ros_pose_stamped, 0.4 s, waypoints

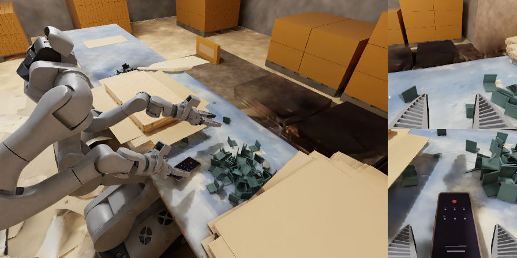R 282 -227 67, 67 22 -71, 31 -95 0, 119. L 581 -114 138, 87 -24 -44, -27 -96 0, 71. Camera -17 -832 839, 42 65 -63, 84 -54 0
right_pose: {position: {x: 0.2822, y: -0.2265, z: 0.0666}, orientation: {x: -0.912, y: -0.146, z: -0.378, w: 0.061}}
right_gripper: {position: 0.1192}
left_pose: {position: {x: 0.5809, y: -0.1137, z: 0.1377}, orientation: {x: 0.841, y: -0.114, z: 0.524, w: 0.071}}
left_gripper: {position: 0.0705}

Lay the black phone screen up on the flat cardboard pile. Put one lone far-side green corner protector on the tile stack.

right_pose: {position: {x: 0.2821, y: -0.2263, z: 0.0665}, orientation: {x: -0.912, y: -0.146, z: -0.378, w: 0.061}}
left_pose: {position: {x: 0.5782, y: -0.1659, z: 0.0634}, orientation: {x: 0.840, y: -0.133, z: 0.520, w: 0.082}}
